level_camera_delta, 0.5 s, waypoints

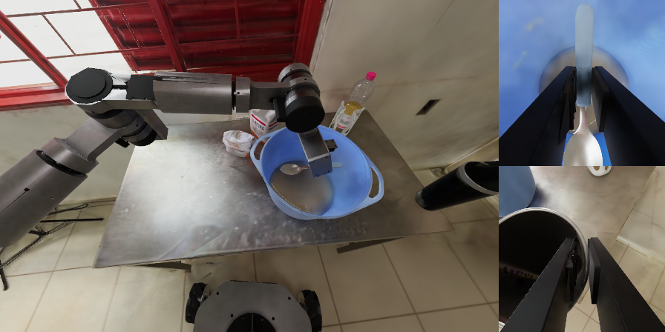R 591 381 227, -38 82 43, 80 6 60, 11. L 190 420 272, 42 91 6, 12 1 -99, 15. Base. Head 3 57. Camera 579, -2 84 54, 100 2 0

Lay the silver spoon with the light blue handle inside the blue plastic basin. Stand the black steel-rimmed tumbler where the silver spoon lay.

R500500500500500500494 L492601488499496502493 B500500500
